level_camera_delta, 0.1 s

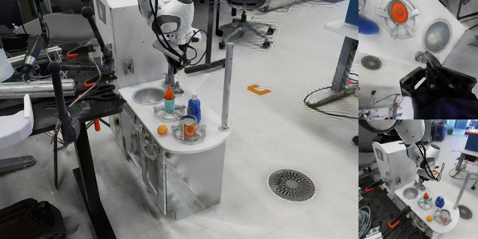R -15 663 1403, -11 96 24, -79 -23 57, 0. Camera 791, 0 55 84, 100 0 0

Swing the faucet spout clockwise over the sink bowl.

R470490495501509504501
